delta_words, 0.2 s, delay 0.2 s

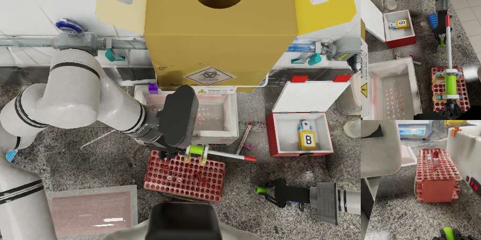R 273 777 -8, -79 61 12, 16 1 99, 17. L -3 549 97, 39 92 -8, -21 0 -98, 8. Camera 845, 0 96 29, 100 0 0

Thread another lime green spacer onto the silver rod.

R left 21 up 94 away 19 cw 1 tipright 5 close 17 L right 0 tipaway 0 close 8
